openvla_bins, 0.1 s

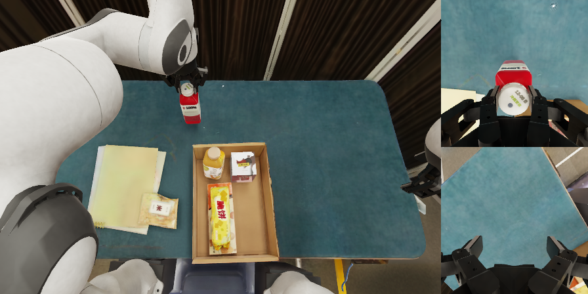R 459 62 567, 0 36 93, -59 75 -29, 85. L -102 -180 736, -1 37 93, 100 -3 2, 37. Camera 870, 1 -36 -93

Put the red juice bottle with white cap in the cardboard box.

128 128 128 128 128 128 255 128 128 128 128 128 128 1
